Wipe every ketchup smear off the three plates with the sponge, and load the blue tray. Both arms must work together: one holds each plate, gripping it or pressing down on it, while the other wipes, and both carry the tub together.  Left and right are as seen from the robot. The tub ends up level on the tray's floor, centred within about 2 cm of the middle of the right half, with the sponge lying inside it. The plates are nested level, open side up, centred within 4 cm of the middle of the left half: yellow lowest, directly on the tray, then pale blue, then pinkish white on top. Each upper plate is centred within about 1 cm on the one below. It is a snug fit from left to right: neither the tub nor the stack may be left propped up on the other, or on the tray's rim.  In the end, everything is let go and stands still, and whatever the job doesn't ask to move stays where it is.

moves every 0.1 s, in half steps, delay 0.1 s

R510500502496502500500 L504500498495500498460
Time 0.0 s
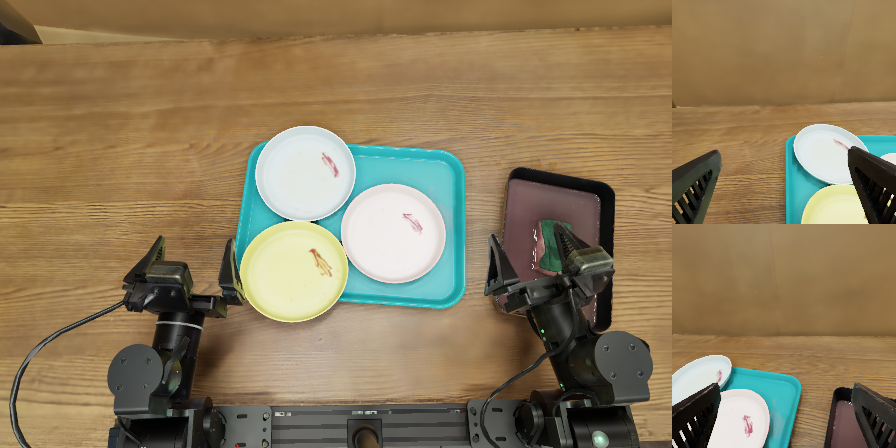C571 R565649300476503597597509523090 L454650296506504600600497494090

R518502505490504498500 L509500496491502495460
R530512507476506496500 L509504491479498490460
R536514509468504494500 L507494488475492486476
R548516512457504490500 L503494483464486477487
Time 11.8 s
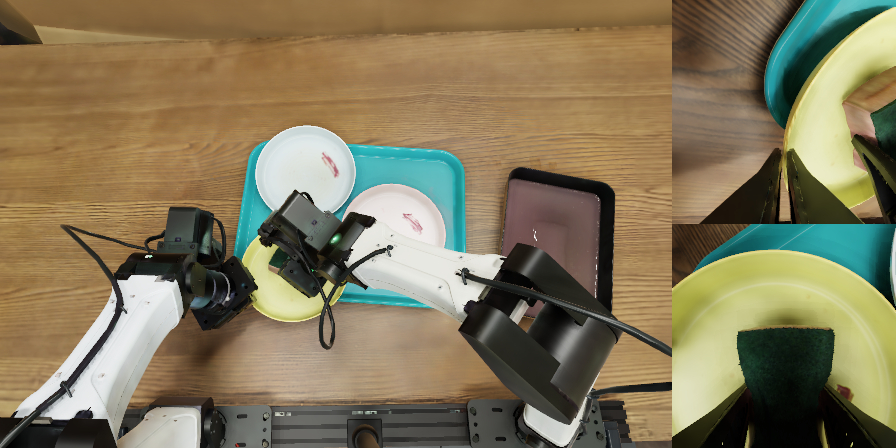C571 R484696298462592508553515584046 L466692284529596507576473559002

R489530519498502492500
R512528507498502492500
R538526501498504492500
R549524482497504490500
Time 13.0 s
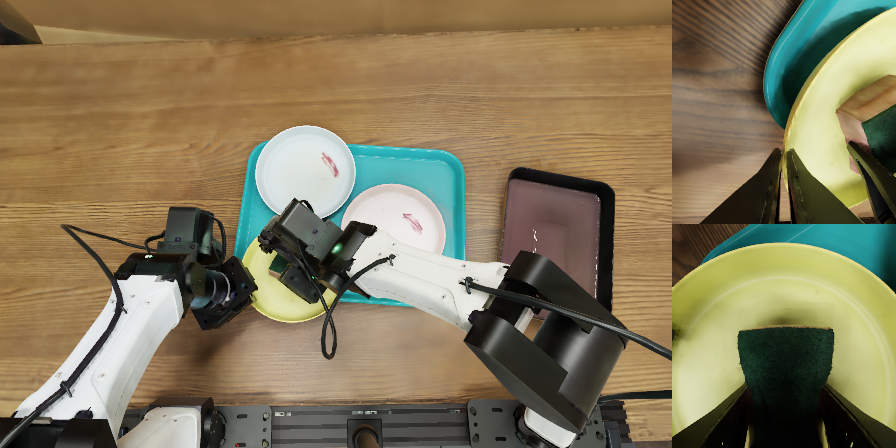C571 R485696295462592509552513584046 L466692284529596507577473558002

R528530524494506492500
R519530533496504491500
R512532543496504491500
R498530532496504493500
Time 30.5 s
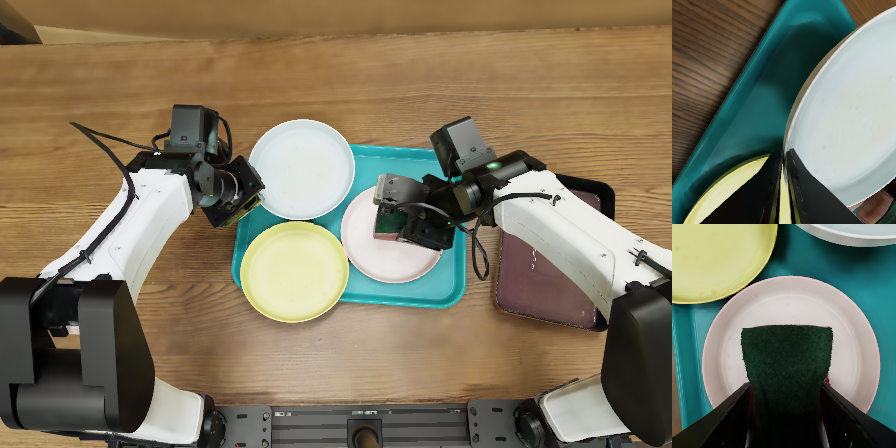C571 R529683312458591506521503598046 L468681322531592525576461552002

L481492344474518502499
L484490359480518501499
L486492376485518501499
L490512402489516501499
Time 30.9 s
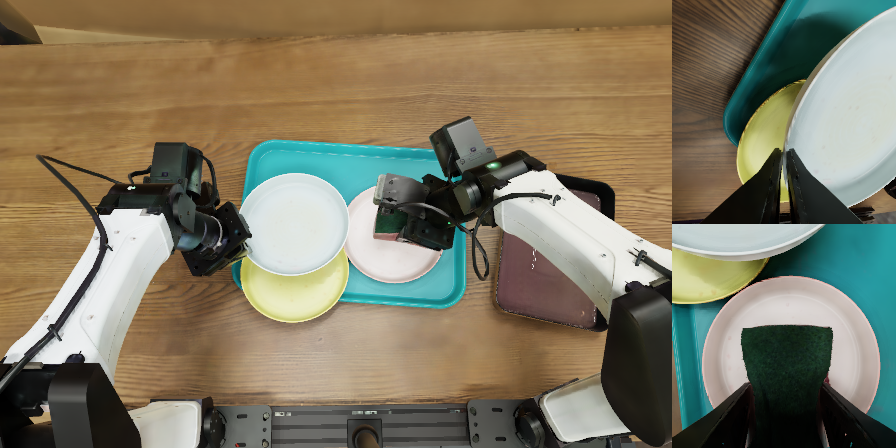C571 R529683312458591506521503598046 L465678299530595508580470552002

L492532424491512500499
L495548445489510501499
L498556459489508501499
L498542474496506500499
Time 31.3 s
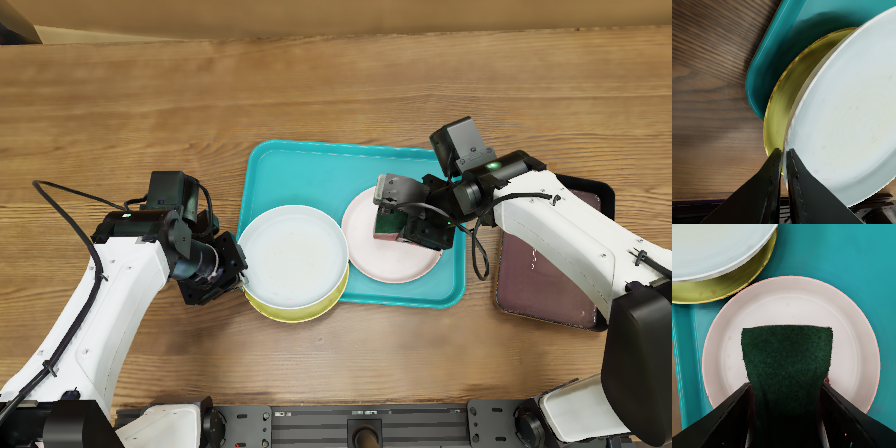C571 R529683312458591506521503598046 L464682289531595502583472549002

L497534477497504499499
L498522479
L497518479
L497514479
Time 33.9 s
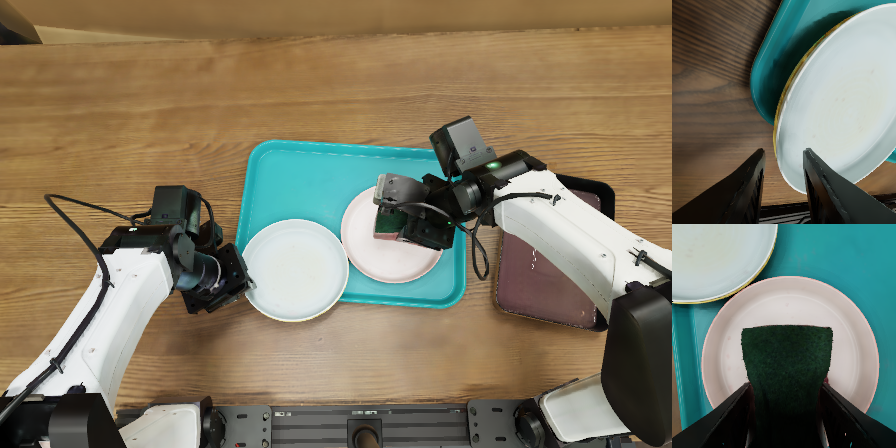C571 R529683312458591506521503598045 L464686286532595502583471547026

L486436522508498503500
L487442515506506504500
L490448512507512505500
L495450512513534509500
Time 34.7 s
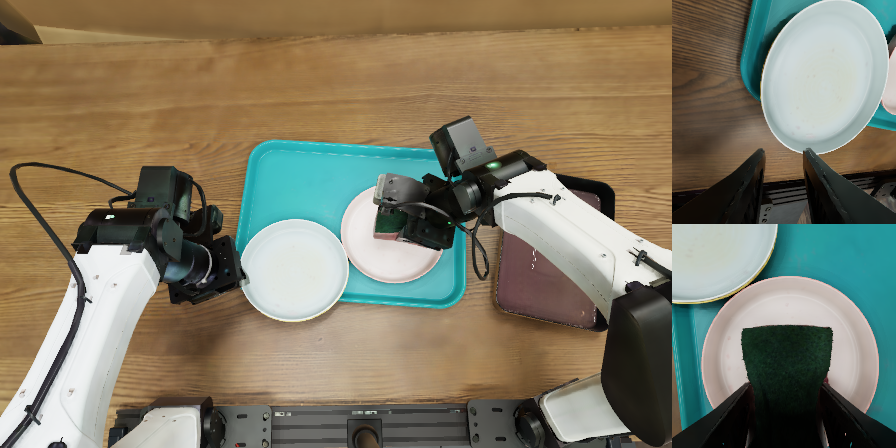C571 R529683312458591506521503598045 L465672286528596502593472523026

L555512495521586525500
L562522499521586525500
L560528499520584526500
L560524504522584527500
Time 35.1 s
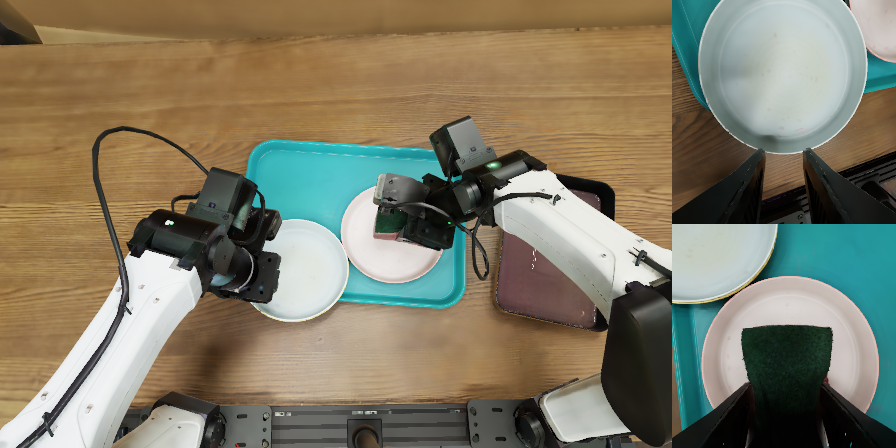C571 R529683312458591506521503598045 L476673286520598504595481475026

L560522508524584526500
L564514513528584526500
L566510517530584525500
L568512516531584527500
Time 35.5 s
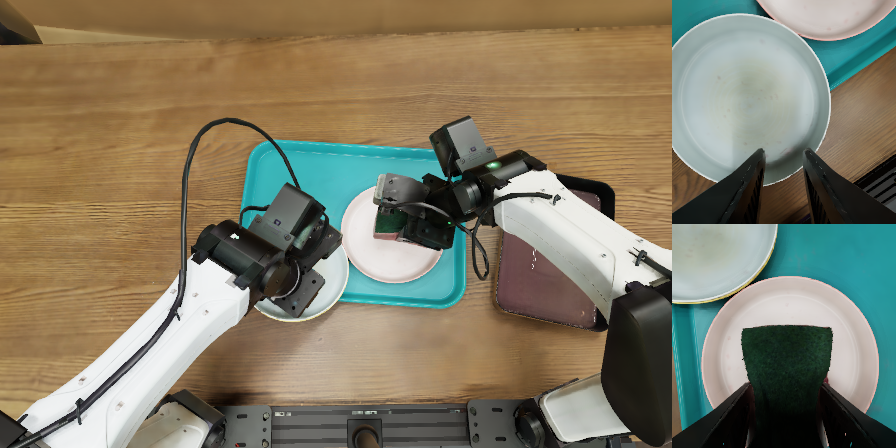C571 R529683312458591506521503598045 L489676286515598510575495434026

L569512517531584527500
L573512517531586527500
L579510519531586527500
L582512522532586524500
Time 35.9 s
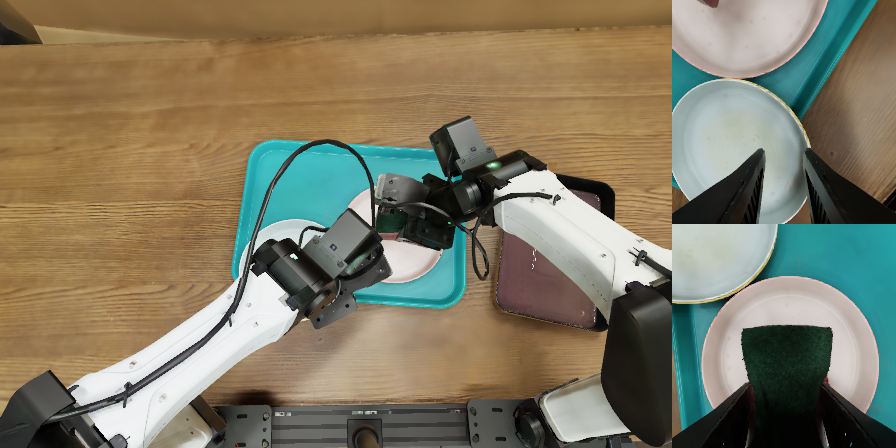C571 R529683312458591506521503598045 L501680285511598518539512409026

L580516523532586524500
L554526516527582527500
L532534511523576529500
L518528514521564525500
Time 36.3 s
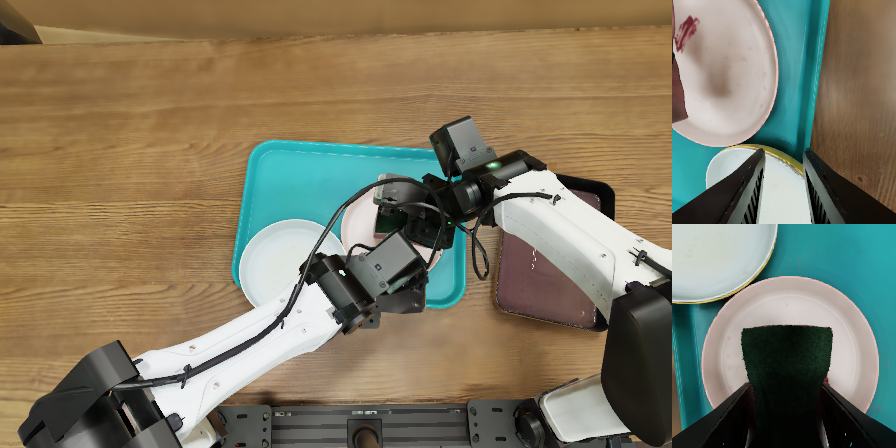C571 R529683312458591506521503598045 L512684287513596527497527404026

L510528511518556522500
L504522509513542518500
L507512510512532514500
L505510506508520512500
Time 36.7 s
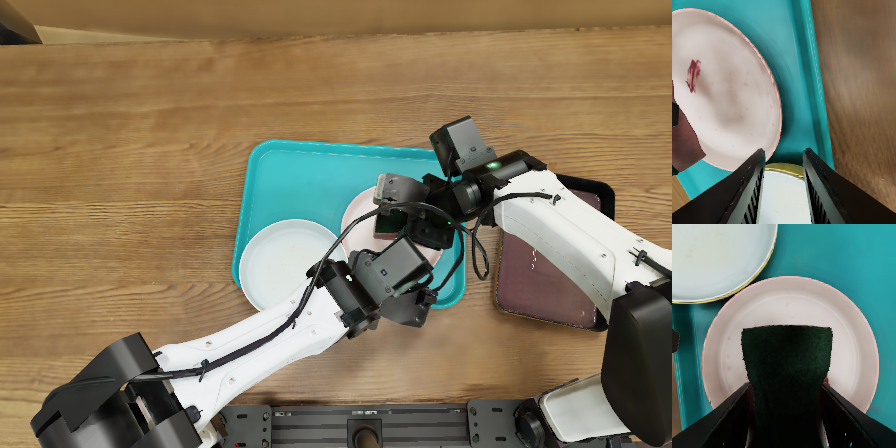C571 R529683312458591506521503598045 L515685289515594532472535411026

L501512502504512509500
L500512500502508508500
L499514498502504508500
L499514498499504507500
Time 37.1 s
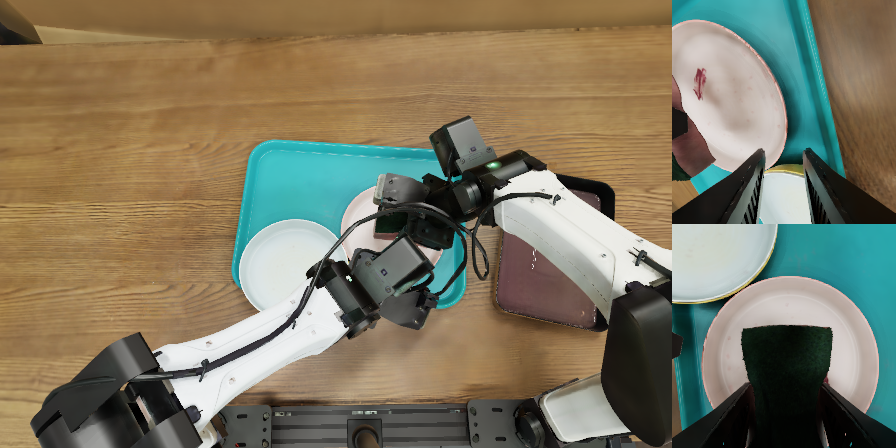C571 R529683312458591506521503598045 L515685290516593533466537413026

L499514498499502507500
L499510498501502506500
hold
hold
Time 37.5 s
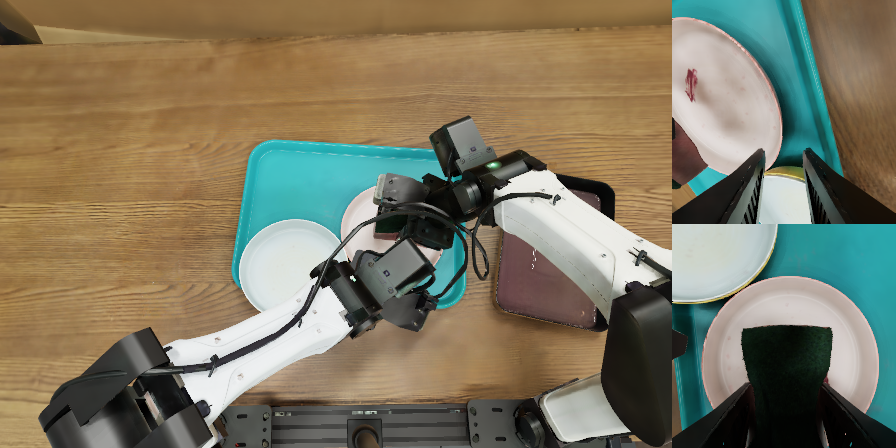C571 R529683312458591506521503598045 L515687289514593533464536414026

hold
hold
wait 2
L504506507
L504514513502498499500
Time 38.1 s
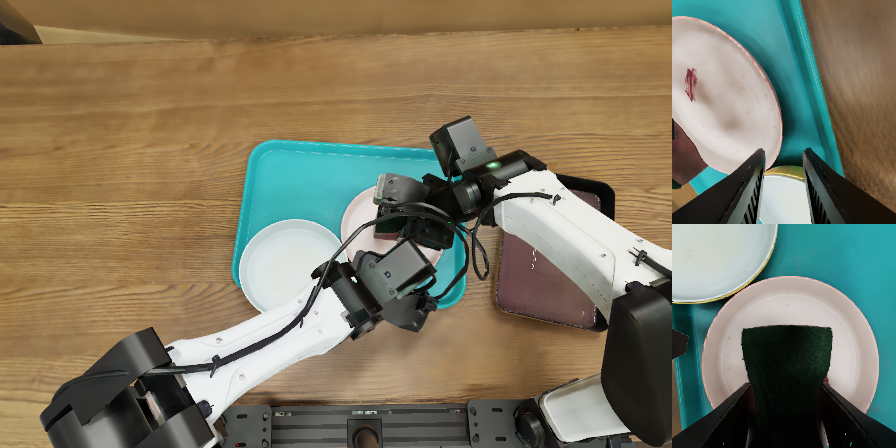C571 R529683312458591506521503598045 L515687289513593533464536414026

L505522520
L501526524
L498532519
L497534517
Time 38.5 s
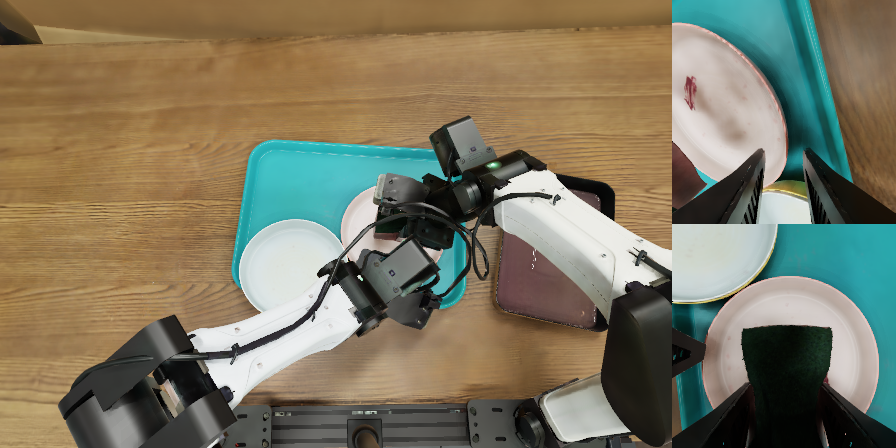C571 R529683312458591506521503598045 L517690291514593534463537415026

L495532509
L496530502498500501500
L494520501
L491512500
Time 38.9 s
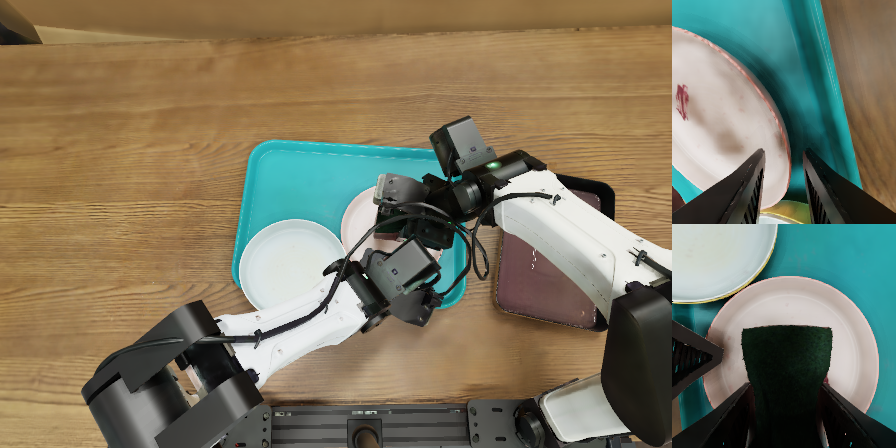C571 R529683312458591506521503598045 L519695293514593535463538415026

L491508500
L492506502
L491506500
L491506500
L492506502
L495502503
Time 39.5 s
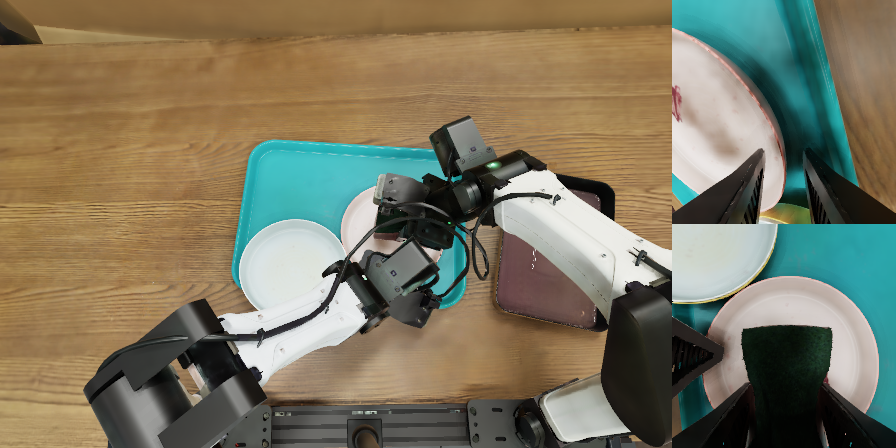C571 R529683312458591506521503598045 L518696292514593534462537415026

hold
hold
hold
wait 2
R499512498 L500500500500500500474
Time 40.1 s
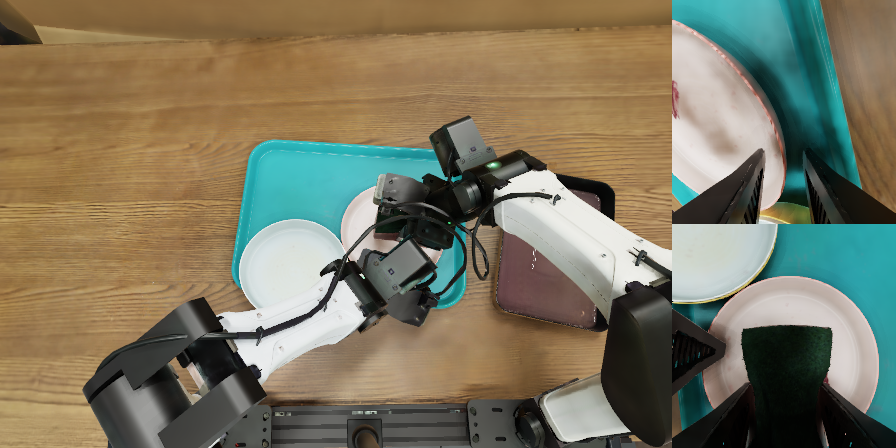C571 R529683312458591506521503598045 L517696293514593534463537415026

R499522498 L499500503500500500474
R503550496499500503500 L499500503500500500492
R507576492
R512586479494500501500
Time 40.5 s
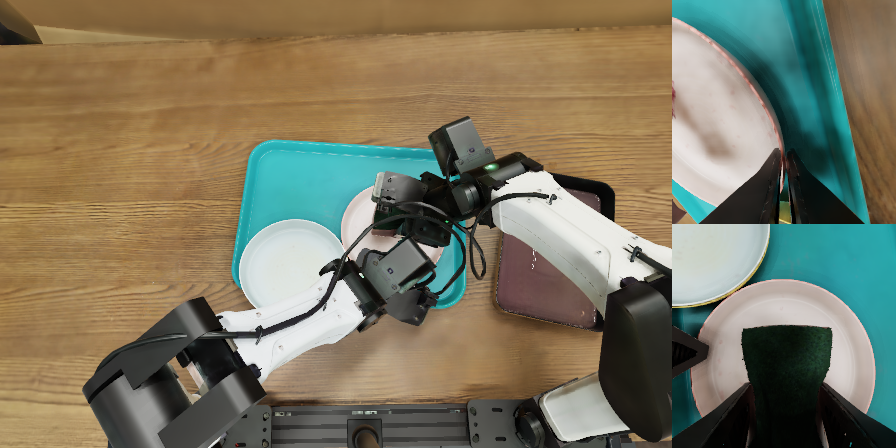C571 R528686314457590509521500598045 L517696293513593534463537415003

R514578475492500502500
R514566480
R514562480
R513546489
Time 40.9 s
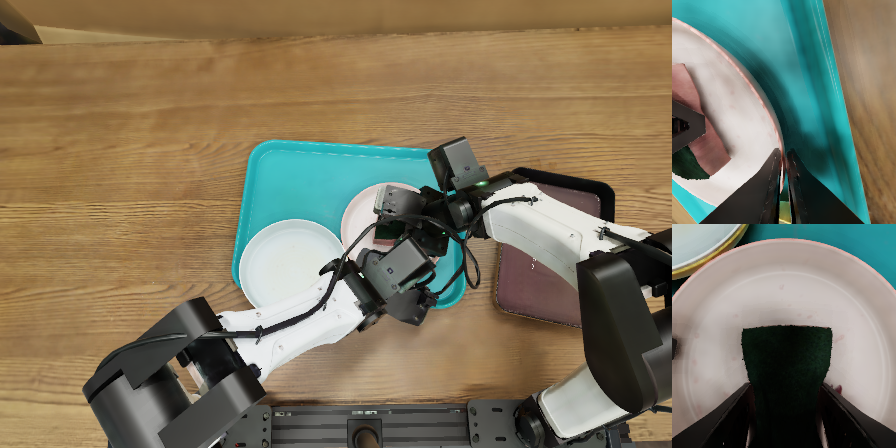C571 R529697313457590509522501598045 L517696293513593534463537415003

R513532500
R512530510494498496500
R507530519495498494500
R504528522496498493500
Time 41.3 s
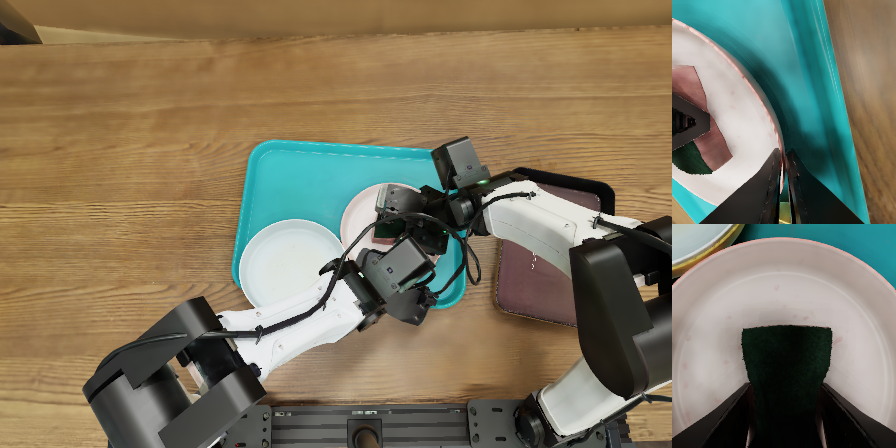C571 R529698315453588508521503598045 L517696293514593534463537415003

R503528525498500492500
R498528523498500492500
R491530522498500492500
R508530503496500493500
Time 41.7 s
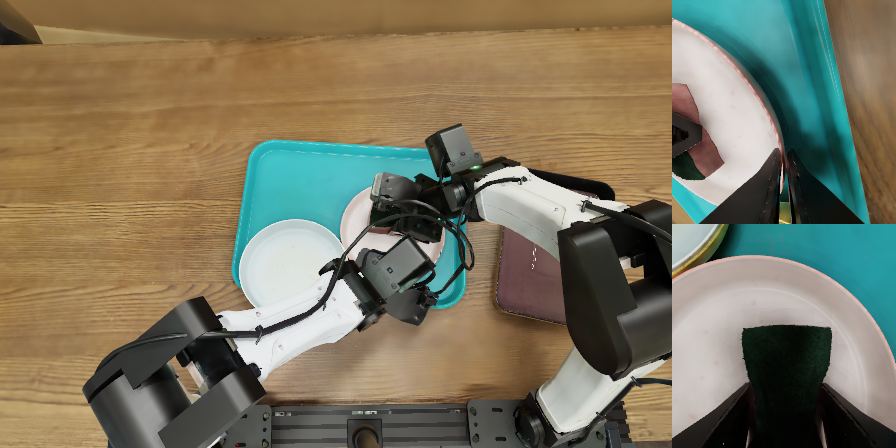C571 R527698320453588508521503598045 L517696293514593534463537415003

R523530484496502491500
R530530465496500491500
R531530454496500491500
R534530443493500490500
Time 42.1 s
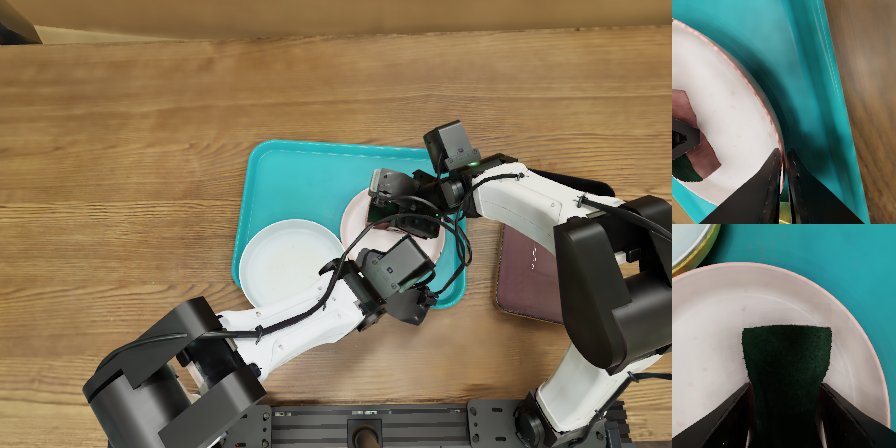C571 R526698321452587509521501598045 L517696293514593534463537415003

R535528440493500490500
R528530439493500490500
R523530438493502490500
R524530457491502491500
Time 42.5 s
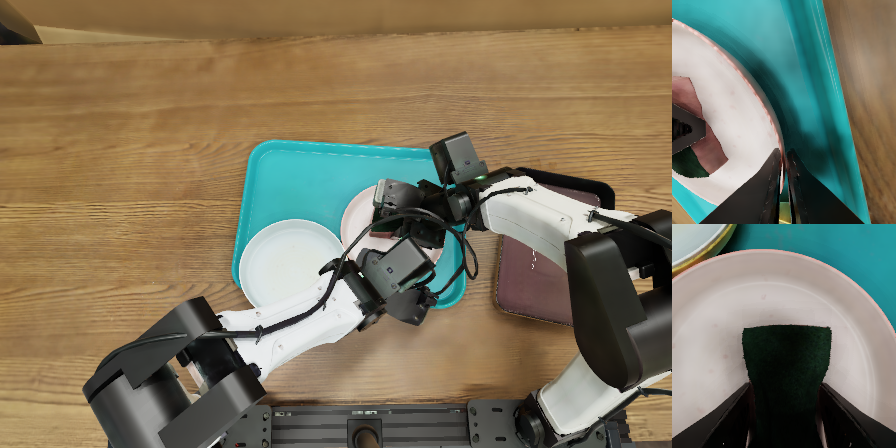C571 R528698317452587510520500598045 L517696293514593534463537415003

R524530477490502489500
R517528494491502491500
R512528505491502491500
R507526514494500492500
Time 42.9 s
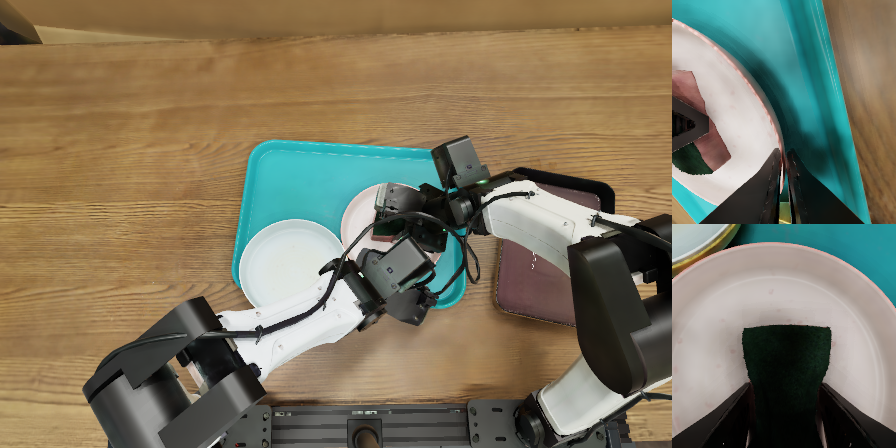C571 R528698316453588509520501598045 L517696293514593534463537415003

R503528521494500492500
R497528521496500491500
R491528522496502493500
R508530503498502492500
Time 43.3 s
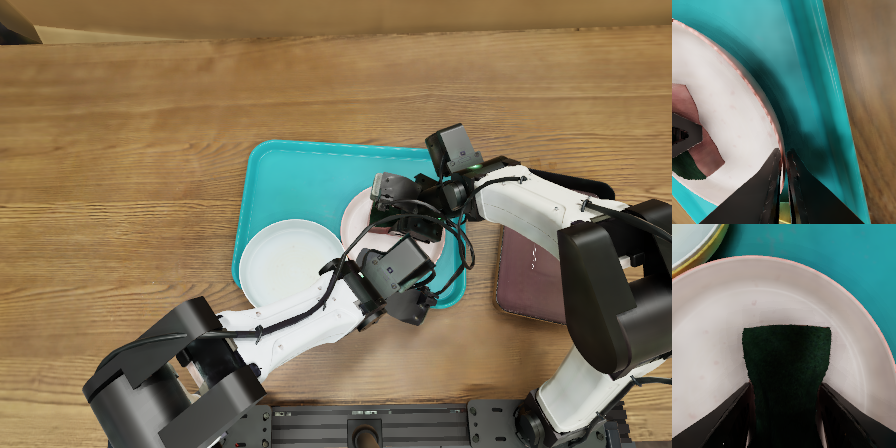C571 R527698320453588507520503598045 L517696293514593534463537415003

R523530484496502491500
R529530468496502491500
R532530455496502491500
R533530446496500491500
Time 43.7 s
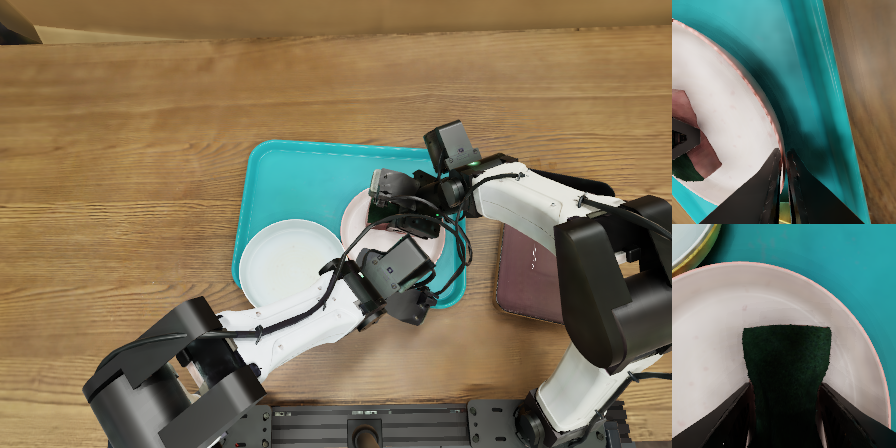C571 R526698321452587509520501598045 L517696293514593534463537415003

R534528439493500490500
R529530437490500489500
R523530438491500491500
R507500456496500491500
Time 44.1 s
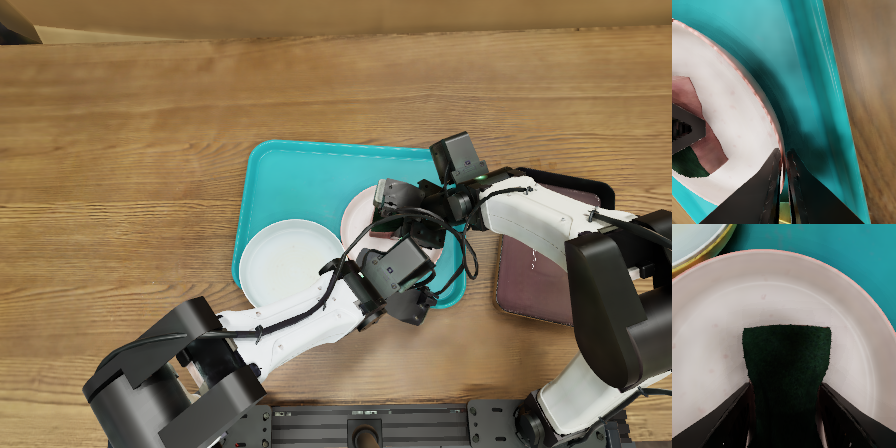C571 R528698317452587510521500598045 L517696293514593534463537415003

R496470473498498492500
R489446483499504494500
R484426499503512496500
R496420502504534498500
